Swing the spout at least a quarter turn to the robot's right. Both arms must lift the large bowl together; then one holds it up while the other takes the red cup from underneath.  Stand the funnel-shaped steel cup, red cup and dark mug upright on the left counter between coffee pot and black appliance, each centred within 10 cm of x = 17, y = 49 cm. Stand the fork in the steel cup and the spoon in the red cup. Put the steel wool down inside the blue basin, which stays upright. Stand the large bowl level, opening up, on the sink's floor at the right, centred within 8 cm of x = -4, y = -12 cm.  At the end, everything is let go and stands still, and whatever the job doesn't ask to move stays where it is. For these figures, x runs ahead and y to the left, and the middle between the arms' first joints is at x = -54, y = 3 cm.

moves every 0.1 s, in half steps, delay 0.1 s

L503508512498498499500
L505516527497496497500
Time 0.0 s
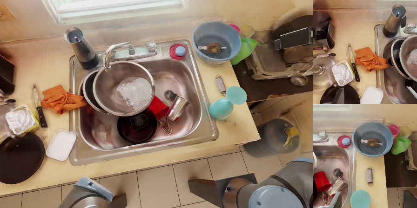C568 R579584323490587549598501518088 L396586292491588547598500518088

L517538565494490493500
L526560598490484489500
L538582632485474484493
L549600657480468482493
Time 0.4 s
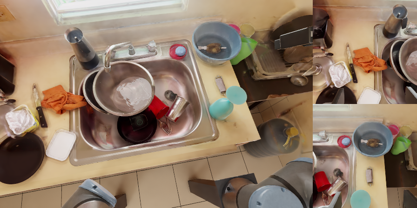C568 R579584323490587549598501518088 L397591300492589544597497523088

L560610672476460480475
L567614680474456479475
L578618681472452479460
L584620681470450480460
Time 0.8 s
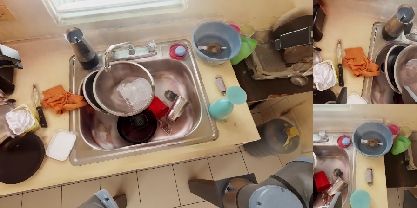C568 R579584323490587549598501518088 L403602317494593535593492537074

L593622677469448481460
L602622672469448481460
L614622664470448484460
L623622655469448486463
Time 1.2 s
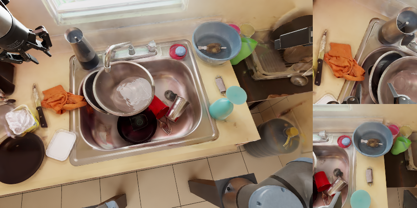C568 R579584323490587549598501518088 L413616338496598522582491557035

L641618635470450488471
L653614616471452491477
L659596580475456493490
L661580547477458492500
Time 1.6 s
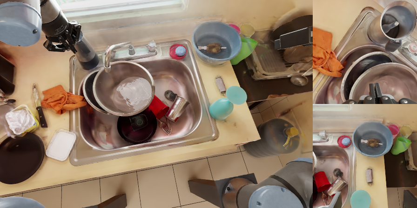C568 R579584323490587549598501518088 L429631355498600508568495573003

L645554516484460493500
L627534492488460492500
L613520479492460494500
L603510472493458492500
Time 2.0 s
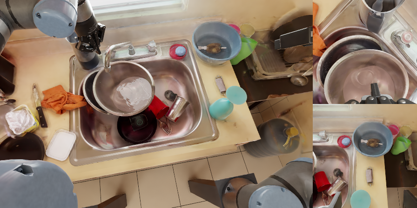C568 R579584323490587549598501518088 L447638359501600501554499584000

L606504471495452491500
L612504472495446491500
L625502478496440489500
L632498486497438488500
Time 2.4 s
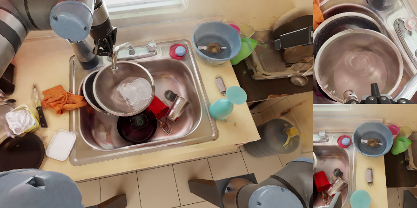C568 R579584323490587549598501518088 L460639356504600499537500593000

L637498499497436488500
L640498511498434486500
L639498528500432487500
L636498538500432487500
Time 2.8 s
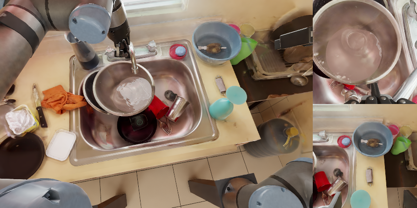C568 R579584323490587549598501518088 L475639355509600499511500599000

L632498554501432487500
L627498565501432487500
L618498578503432488500
L613498589504432486500
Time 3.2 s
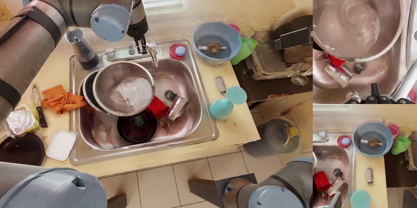C568 R579584323490587549598501518088 L491639360514599503482500598000

L602498599506432487500
L593498609506432487500
L580498618508434488500
L570498625508434488500
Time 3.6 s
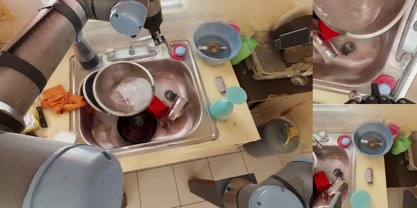C568 R579584323490587549598501518088 L503639372517598509455500589000

L555498624507436490500
L543498621509440491500
L531498600506450492500
L521500580505462494500
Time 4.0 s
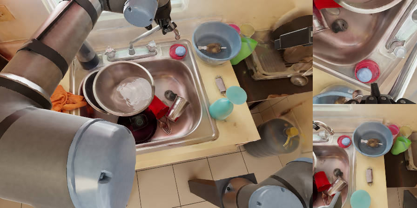C568 R579584323490587549598501518088 L510639386518597516433500574000

L513500552504474495500
L507500532503486497500
L505498518503492499500
L502498510
